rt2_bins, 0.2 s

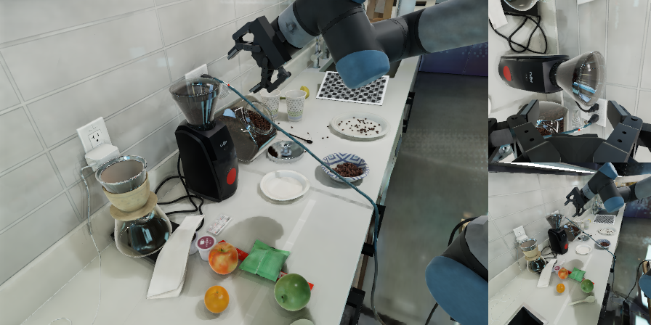R 569 -93 391, 78 -9 -62, 61 -8 79, 81. Camera 223 529 619, 42 -72 -55, -88 -46 -7

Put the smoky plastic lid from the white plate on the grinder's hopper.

0 127 128 129 128 128 126 0
